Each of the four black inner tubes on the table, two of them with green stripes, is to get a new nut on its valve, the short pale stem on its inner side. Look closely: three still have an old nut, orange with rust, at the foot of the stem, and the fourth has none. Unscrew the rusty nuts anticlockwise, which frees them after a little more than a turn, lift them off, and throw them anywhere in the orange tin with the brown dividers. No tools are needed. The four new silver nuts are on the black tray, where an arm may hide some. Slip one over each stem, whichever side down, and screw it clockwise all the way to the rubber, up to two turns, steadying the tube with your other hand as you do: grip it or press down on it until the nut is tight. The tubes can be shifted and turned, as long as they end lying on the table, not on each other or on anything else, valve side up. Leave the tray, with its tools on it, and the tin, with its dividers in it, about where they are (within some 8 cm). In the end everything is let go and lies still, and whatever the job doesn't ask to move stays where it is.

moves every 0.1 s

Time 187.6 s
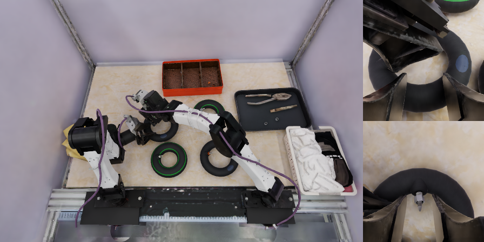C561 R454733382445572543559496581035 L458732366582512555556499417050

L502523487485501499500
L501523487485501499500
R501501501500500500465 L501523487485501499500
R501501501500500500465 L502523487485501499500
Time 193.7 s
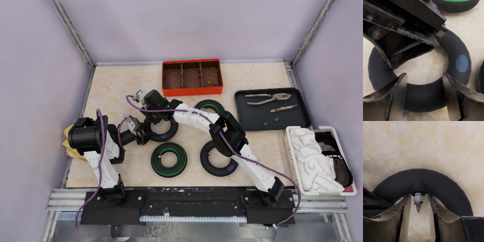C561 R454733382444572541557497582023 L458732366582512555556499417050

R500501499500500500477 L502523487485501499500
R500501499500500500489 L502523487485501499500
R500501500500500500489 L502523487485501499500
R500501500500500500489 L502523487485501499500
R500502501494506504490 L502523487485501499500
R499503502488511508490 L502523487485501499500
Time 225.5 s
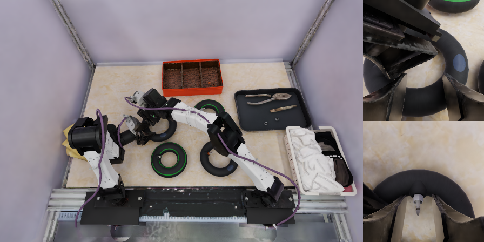C561 R451735381440573533547498588029 L458733366582512555556498417050

R500498500500501501465 L502522487486501500500
R500498500500501501478 L501522487486501499500
R501501501500501500489 L502522487486501499500
R501501501500500500489 L502522487486501499500
R500501501500500500489 L502522487486502499500
R500502500495505503490 L502522487486501499500
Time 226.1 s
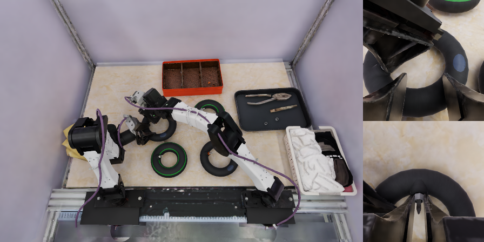C561 R451734381440573533547499588012 L458733366582512556556498417050

R500503500489510506490 L502522487486501499500
R500503501484516509490 L503522487486502499500
R500503501481519511490 L502522487486502499500
R499503500479520512490 L502522487486501499500
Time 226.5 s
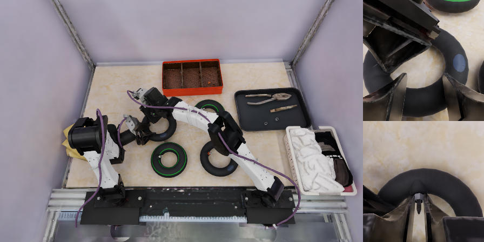C561 R451734381440572534557509581012 L458733366582512556556498417050

R499503499478521512490 L502522487486501499500
R499503499478521512490 L502522487486501499500
R499504499478521512490 L503522487486501499500
R499504498478521513490 L502522487486501499500
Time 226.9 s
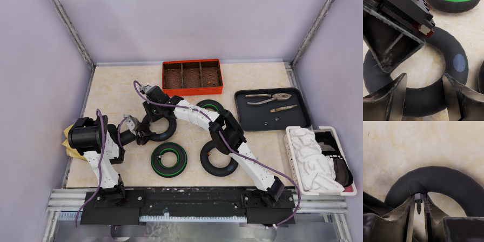C561 R451734382440573534573531561012 L458733366582512556556498417050

R499504498477521513490 L502522487486501499500
R499503498477522513490 L502522487486501500500
R501503500478523512490 L503522487486502500500
R501503500478523512490 L503522487486502500500
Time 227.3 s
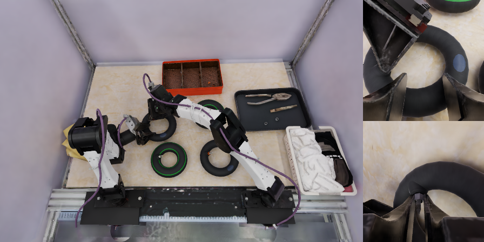C561 R452735382439572532578550537012 L458733366582512556556498417050

R501503499479523511490 L502522487486501500500
R501503499475527513490 L502522487486501500500
R501504499471531515490 L502522487486501500500
R501504499467535517490 L501522487486501499500
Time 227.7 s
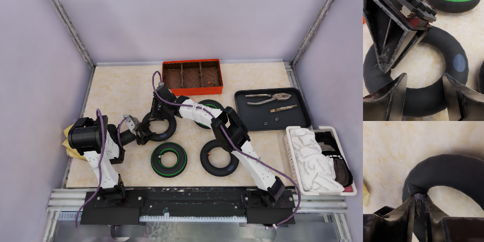C561 R452735382438572533577564505012 L458733366582512556556498417050

R501504499465537518490 L501522487486501499500
R500500500500500500490 L502522487486501500500
R500500500500500500490 L503522487487502500500
R500500500504496498490 L502523487486502499500
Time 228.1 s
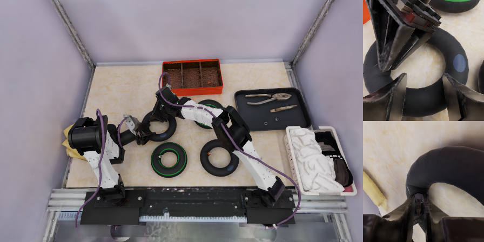C561 R452735382438571533572568487012 L458733366582512556556498417050

L502522487486501499500
L502522487486501499500
R499500500501498499520 L502518490489501500500
R499500500501498499520 L501513493492501500500
R505495497501498499519 L500508496495500500500
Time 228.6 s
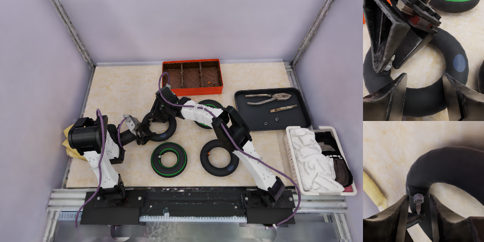C561 R452735382438571533572568487029 L458733366582512556556498417050

R511490495 L500503499498500500500
R526481491500497498500 L500497498
R540471488500497497500 L501489497
R558459489501494494500 L504475493491500500500
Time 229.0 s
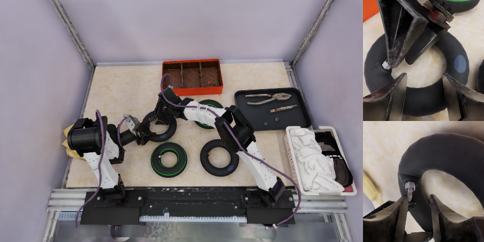C561 R458733378440574531574566488031 L457732366582514556557495418050

R573456492500491491500 L507461490486499501500
R585464495500488487500 L516451479477498504500
R591477493498486484500 L526453468467499506500
R594492487495485481500 L534472454458500512500
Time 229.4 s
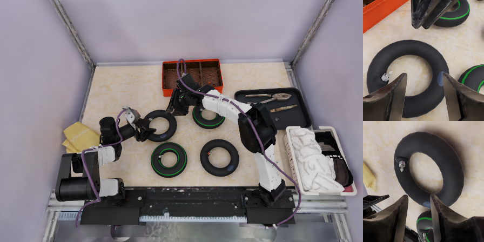C561 R481719381444577530580560496031 L461717363580521556558489420050

R594500483493483480500 L539486439450500518500
R594503481492483480500 L542494426451501527522
R595502482493482481500 L542496418454503534522
R595500483493482482500 L537501417463504542516
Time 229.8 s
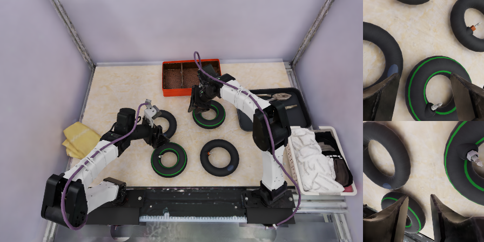C561 R507718381455587521589545503031 L478713345576555534556471422071

R595498484493482483500 L526508422472504547500
R593498484493482483500 L512515440484502545500
R591496487494482484500 L506515454492502542500
R589493490495482484500 L503509471501502532500
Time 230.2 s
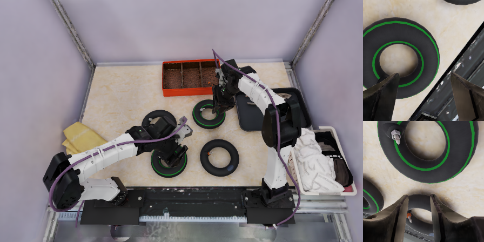C561 R535719380467594511594532513031 L486720323544589511557482420072

R590492492496482484500 L506502481505503524500
R591497493496482483500 L505499492507501514500
R592502492495482483500 L506496499507500509500
R591510492493482482500 L506492504506499503500
